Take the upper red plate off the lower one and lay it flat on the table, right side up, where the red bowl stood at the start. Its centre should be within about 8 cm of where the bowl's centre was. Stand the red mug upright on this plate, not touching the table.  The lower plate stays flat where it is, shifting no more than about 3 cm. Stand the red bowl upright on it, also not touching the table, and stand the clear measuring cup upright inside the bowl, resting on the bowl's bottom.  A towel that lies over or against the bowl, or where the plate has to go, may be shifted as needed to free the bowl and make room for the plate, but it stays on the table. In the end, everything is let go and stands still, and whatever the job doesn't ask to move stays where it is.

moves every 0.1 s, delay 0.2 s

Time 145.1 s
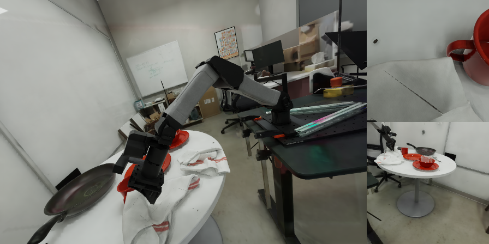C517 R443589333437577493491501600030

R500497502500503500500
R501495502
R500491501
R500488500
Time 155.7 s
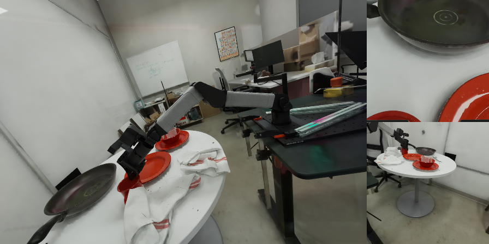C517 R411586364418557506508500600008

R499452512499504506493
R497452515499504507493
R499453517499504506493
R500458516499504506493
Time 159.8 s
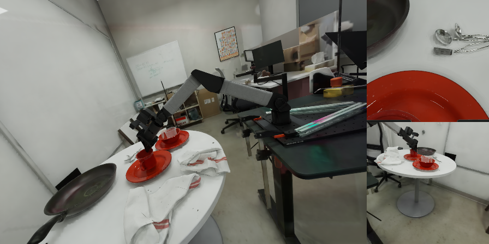C517 R420581408422558525531501595006

R496501502501497502494
R498503502501497501494
R499507502
R499511502
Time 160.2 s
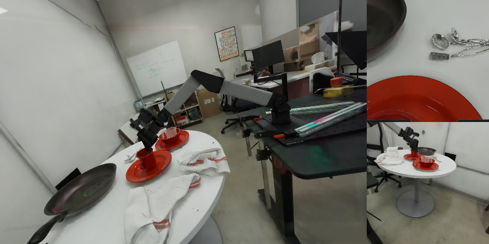C517 R419580410421556525531502595006

R499515502
R500519502
R501522502
R502523502501498498494
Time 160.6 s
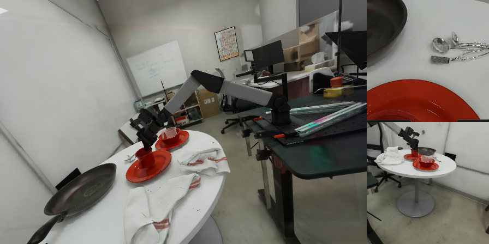C517 R418579410419554524531503595006

R502521501501498498494
R502518501501498497494
R502516501501498497494
R502514501501498498494
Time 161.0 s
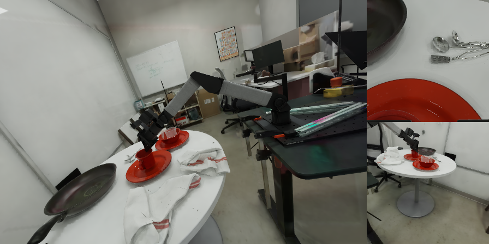C517 R418581410419554524531503595006

R502513501501498498494
R502512501
R502509501
R501505500
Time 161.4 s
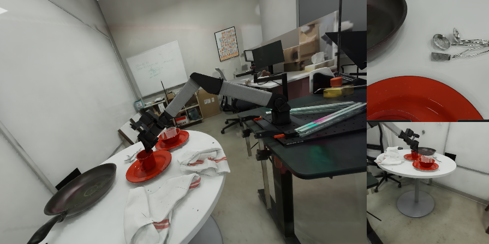C517 R418583410420554524530502595006

R501506500
R501505500
R502505500
R502505500
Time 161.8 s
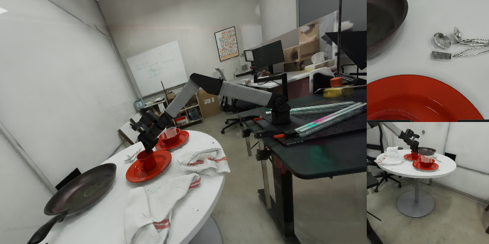C517 R418583410419554523529502596006

R502505500
R502505500
R502505500
R502505500
R502505500
R502500500
R502495500
R501495500500500499528
R501495500500500499528
R501494500500500499524
R498490500
R497488500
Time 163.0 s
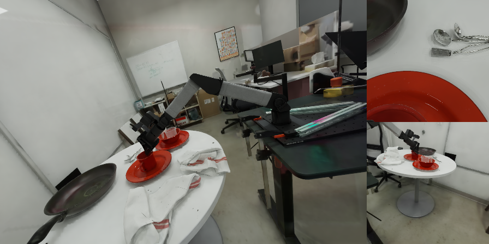C517 R419585410420556523529501596034

R497487500
R496486501
R496481501
R495476501501500503500
